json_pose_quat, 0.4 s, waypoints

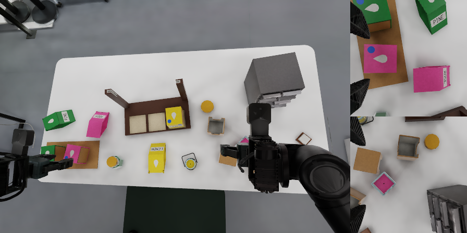R 380 -315 168, 25 0 -97, 0 -100 0, 95. L 323 346 110, 25 -3 -97, -12 -99 0, 71. Camera 305 -201 861, 24 16 -96, 4 -99 -15
{"right": {"position": [0.380, -0.315, 0.168], "rotation": [0.002, 0.992, 0.001, 0.127], "gripper": 0.095}, "left": {"position": [0.323, 0.346, 0.110], "rotation": [0.008, 0.990, -0.059, 0.128], "gripper": 0.071}}

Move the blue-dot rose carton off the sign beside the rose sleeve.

{"right": {"position": [0.380, -0.314, 0.168]}, "left": {"position": [0.338, 0.345, 0.062], "rotation": [0.007, 0.990, -0.059, 0.129]}}
